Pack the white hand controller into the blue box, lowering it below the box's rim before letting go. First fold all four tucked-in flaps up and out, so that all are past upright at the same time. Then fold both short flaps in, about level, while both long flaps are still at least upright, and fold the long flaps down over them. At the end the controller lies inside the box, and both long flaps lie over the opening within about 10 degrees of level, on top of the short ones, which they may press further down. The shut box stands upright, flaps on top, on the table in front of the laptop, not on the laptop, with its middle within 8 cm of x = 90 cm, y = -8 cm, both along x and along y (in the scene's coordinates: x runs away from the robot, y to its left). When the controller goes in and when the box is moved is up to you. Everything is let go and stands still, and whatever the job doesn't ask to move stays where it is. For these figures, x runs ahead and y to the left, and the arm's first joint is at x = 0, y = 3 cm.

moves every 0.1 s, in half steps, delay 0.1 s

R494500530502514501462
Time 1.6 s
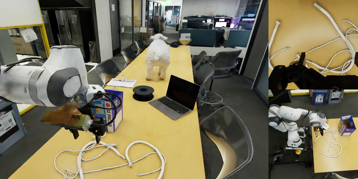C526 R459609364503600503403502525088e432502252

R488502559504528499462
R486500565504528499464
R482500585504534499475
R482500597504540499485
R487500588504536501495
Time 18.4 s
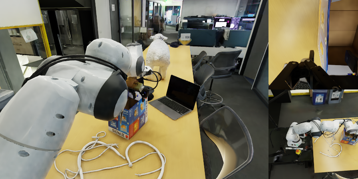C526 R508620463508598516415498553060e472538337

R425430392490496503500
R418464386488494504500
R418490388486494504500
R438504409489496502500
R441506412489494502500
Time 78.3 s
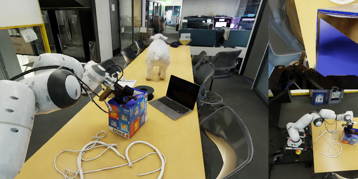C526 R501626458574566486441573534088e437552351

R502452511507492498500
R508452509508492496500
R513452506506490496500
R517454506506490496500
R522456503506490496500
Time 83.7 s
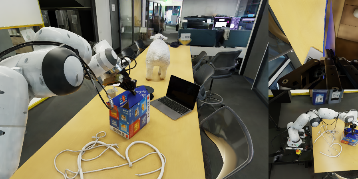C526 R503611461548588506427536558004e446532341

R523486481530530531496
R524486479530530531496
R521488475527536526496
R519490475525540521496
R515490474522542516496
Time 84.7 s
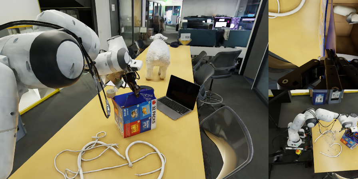C526 R507610452530594515456500590004e451522331

R515492469523546508496
R513492468523546506496
R511492468522546503496
R509492467522546503496
R509494467523544501496
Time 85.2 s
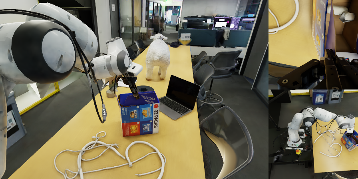C526 R507610447531593520483485597004e449517326

R511494468523544499496
R512494466527542496496
R512494466527540494496
R512496466528536493496
R512498470526532492496
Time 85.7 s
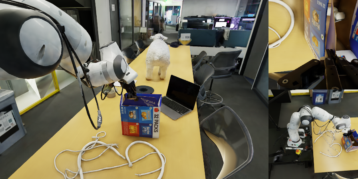C526 R505610443535590526509469594004e446513321

R513498475522528493496
R513500479520526492496
R515502480520526492496
R515504482520526492496
R518502485513520494496
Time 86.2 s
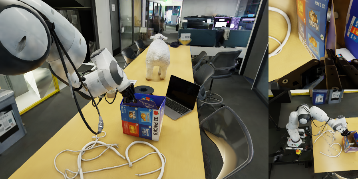C526 R503611439544583534524453585004e443510317

R521500488506514494496
R524498491502508494496
R527498494499506496496
R527498496499504496496
R528498497499504496496
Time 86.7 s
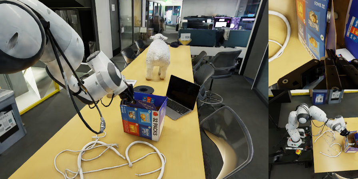C526 R502612438545582535528450582004e442510315

R528498497499504496496
R528498497499504496496
R528498497497504495496
R527492494497504495496
R526488492497504495496
R525488487497504495496
R524488485497504495496
R524492485497504495496
R525498487498504493496
R526498492498504493496
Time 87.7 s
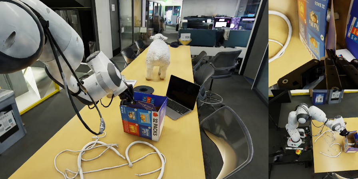C526 R502612436545582535528450582004e442509314

R527496494498504493496
R529496495497504495540
R528496497497504495540
R530494498497504495540
R530484506500502494534
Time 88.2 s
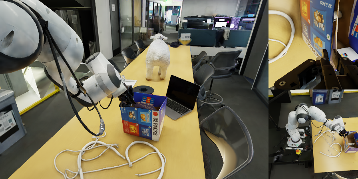C526 R502614434545583533529451582020e442509314

R528480512501500492525
R520480515500500494516
R511484516502500494506
R506488515
R503496510
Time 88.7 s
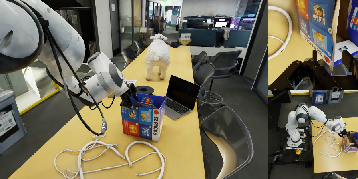C526 R505611435547581534528450582050e442509314

R503502505
R501506503
R500506500
hold
hold
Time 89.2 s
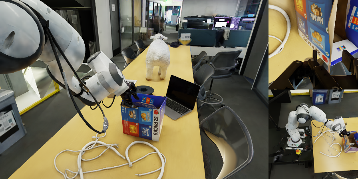C526 R505611436548581534528450582050e442509315

R489510490500496506500
R479520480501492511500
R478532465496488524500
R476540452492482535500
R479544451495478545500
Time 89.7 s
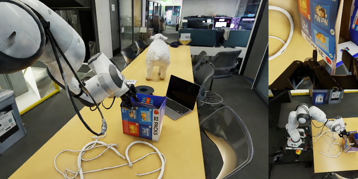C526 R504615434544584532530453583050e443509315

R483540452499476546500
R484544461506476544500
R485550470509476541500
R489554484514478532500
R497556497519482523500
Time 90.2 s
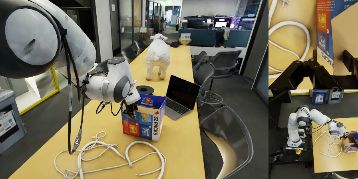C526 R502625428513593533532464588050e450510315

R504558512526484515500
R509560522532486513500
R511544516525490506500
R516524508516494501500
R518504504510498497500
